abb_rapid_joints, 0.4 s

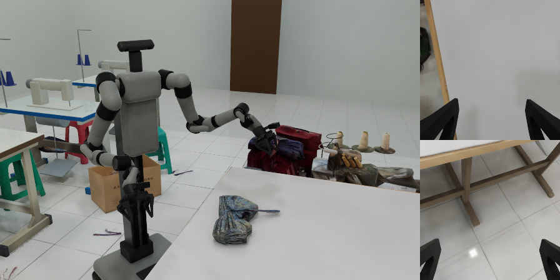R joints 28 23 7 -134 4 51 -2, 486 -280 150, 76 -10 -64, 3 -98 18, 89. L joints 6 21 30 -122 13 73 -15, 533 430 255, 70 14 -70, 21 -98 1, 60. Torso joints 680. Base. Camera 1610 -896 922, -71 61 -34, 65 76 0
T_ROB_R: MoveAbsJ [27.9,22.7,7.4,-133.7,3.9,51.4,-2.3], vmax, fine, tool0;
T_ROB_R: g_MoveTo 89.1;
T_ROB_L: MoveAbsJ [5.6,20.9,30.3,-122.3,13.1,73.4,-15.3], vmax, fine, tool0;
T_ROB_L: g_MoveTo 59.9;
Set_torso [680.0];
Set_base [0.0,0.0,0.0];

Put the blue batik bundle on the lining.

T_ROB_L: MoveAbsJ [9.7,23.4,38.4,-125.4,15.0,75.2,-18.6], vmax, fine, tool0;
T_ROB_L: g_MoveTo 61.3;
